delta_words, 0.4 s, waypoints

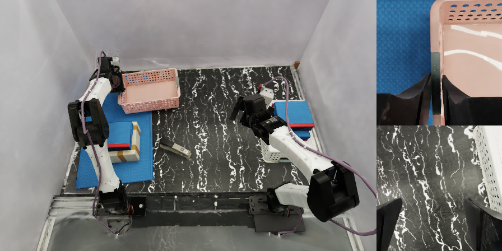R 197 806 523, 4 63 77, 93 25 -26, 90. L -379 855 740, -10 75 66, 99 2 13, 11. Camera 960, -4 85 52, 100 5 0

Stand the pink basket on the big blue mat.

R right 0 L left 132 up 11 away 23 tipaway 4 cw 4 close 11
